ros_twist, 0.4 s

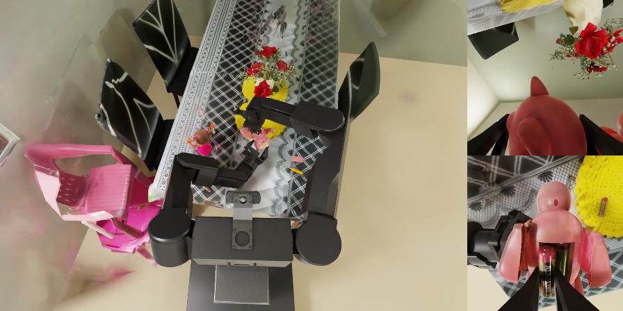R 523 -50 236, 2 -2 -100, 89 -46 3, 13. L 520 -86 132, 87 -49 6, 44 82 36, 66. Camera -160 4 1281, 47 3 -88, 3 -100 -2

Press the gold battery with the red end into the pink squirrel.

right_twist: {linear: {x: 0.000, y: 0.000, z: 0.002}, angular: {x: 0.00, y: -0.01, z: 0.01}}
right_gripper: {position: 0.028}
left_twist: {linear: {x: -0.001, y: 0.000, z: -0.003}, angular: {x: 0.00, y: 0.00, z: -0.01}}
left_gripper: {position: 0.025}
